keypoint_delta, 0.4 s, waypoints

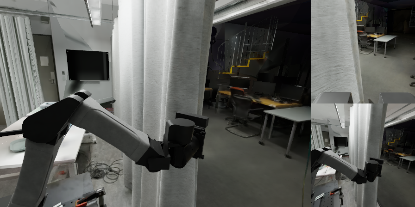R 167 279 506, 56 2 83, 83 1 -56, 7. Camera 534, 1 25 97, 100 -3 0

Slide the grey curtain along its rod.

R522499446498497499487497508
